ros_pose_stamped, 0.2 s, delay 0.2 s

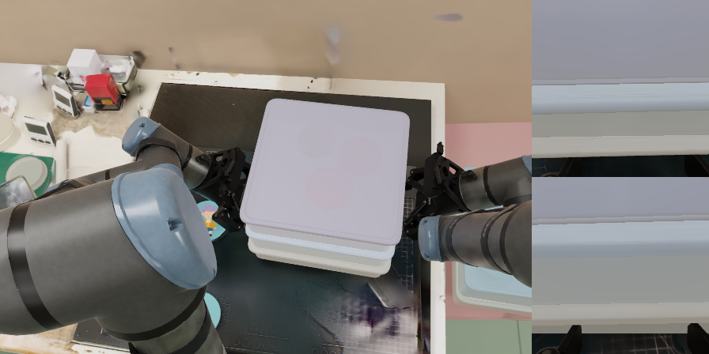R 484 -165 35, 11 72 -68, 99 -15 0, 87. L 475 110 38, -10 -65 -75, -99 15 0, 87. Camera 13 -7 987, 49 10 -86, 6 -99 -8
right_pose: {position: {x: 0.4843, y: -0.1646, z: 0.0350}, orientation: {x: -0.695, y: -0.597, z: -0.302, w: 0.261}}
right_gripper: {position: 0.0874}
left_pose: {position: {x: 0.4751, y: 0.1098, z: 0.0378}, orientation: {x: 0.609, y: -0.709, z: 0.230, w: 0.269}}
left_gripper: {position: 0.0874}

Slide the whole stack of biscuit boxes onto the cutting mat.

right_pose: {position: {x: 0.4570, y: -0.1681, z: 0.0389}, orientation: {x: -0.692, y: -0.598, z: -0.307, w: 0.263}}
right_gripper: {position: 0.0876}
left_pose: {position: {x: 0.4469, y: 0.1012, z: 0.0388}, orientation: {x: 0.608, y: -0.709, z: 0.234, w: 0.271}}
left_gripper: {position: 0.0871}
